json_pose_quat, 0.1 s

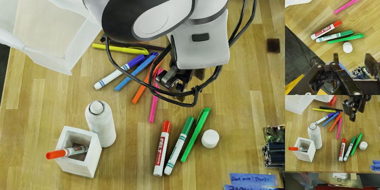R 594 -230 205, -3 -10 -99, 100 -1 -3, 45. Camera 315 -365 810, 32 27 -91, 65 -76 0
{"arm": {"position": [0.594, -0.230, 0.205], "rotation": [0.027, 0.708, 0.704, -0.045], "gripper": 0.045}}

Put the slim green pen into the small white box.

{"arm": {"position": [0.637, -0.249, 0.161], "rotation": [0.025, 0.856, 0.511, -0.077], "gripper": 0.044}}
